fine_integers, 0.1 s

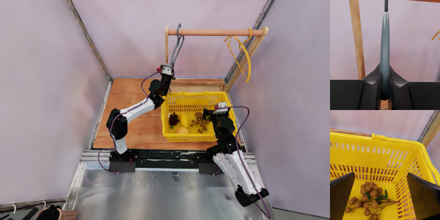R 243 -278 277, 100 2 -6, 2 -99 16, 89. L 446 -28 439, 84 -27 46, -31 -95 0, 8. Camera -175 -4 956, 51 2 -86, 2 -100 -2
24265,-27792,27688,22062,1929,20885,8920,44571,-2752,43927,14901,-2382,24514,752

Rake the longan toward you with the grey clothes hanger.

24265,-27793,27689,22053,1922,20894,8920,45125,-2444,41919,15291,-2375,24387,0
